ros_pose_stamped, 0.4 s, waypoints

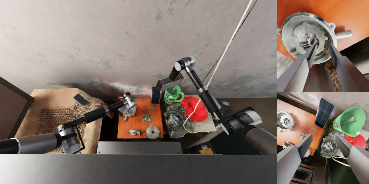R 602 -181 252, 13 5 -99, 39 -92 0, 46. L 522 102 50, 5 9 -100, -81 58 1, 25. Base. Camera 146 0 978, 52 1 -85, 0 -100 -1
right_pose: {position: {x: 0.6021, y: -0.1815, z: 0.2521}, orientation: {x: -0.978, y: -0.199, z: -0.068, w: 0.012}}
right_gripper: {position: 0.0458}
left_pose: {position: {x: 0.5223, y: 0.1022, z: 0.0504}, orientation: {x: -0.455, y: 0.889, z: 0.028, w: 0.040}}
left_gripper: {position: 0.0251}
base: {forward: 0.0000, left: 0.0000, turn_left: 0.000}

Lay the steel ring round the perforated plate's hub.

right_pose: {position: {x: 0.6015, y: -0.1817, z: 0.2516}, orientation: {x: -0.978, y: -0.199, z: -0.067, w: 0.013}}
right_gripper: {position: 0.0464}
left_pose: {position: {x: 0.5243, y: 0.1022, z: 0.0464}, orientation: {x: -0.455, y: 0.889, z: 0.028, w: 0.040}}
left_gripper: {position: 0.0250}
